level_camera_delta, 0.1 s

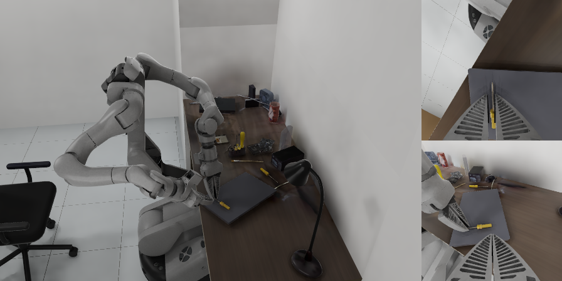R -1 1098 1154, 60 67 44, 59 0 -81, 0. L 15 1192 1287, 12 94 -33, 75 13 65, 12. Camera 1239, 0 56 83, 100 0 0

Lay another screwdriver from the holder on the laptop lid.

R500500500500500500500 L500487500500500501501
